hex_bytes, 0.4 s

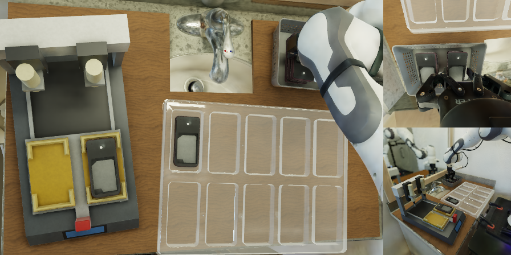R 458 811 225, -1 100 -1, -100 -1 10, 66. Camera 868, 23 97 7, 97 -23 0

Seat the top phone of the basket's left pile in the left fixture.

8137FE755800800800D5D
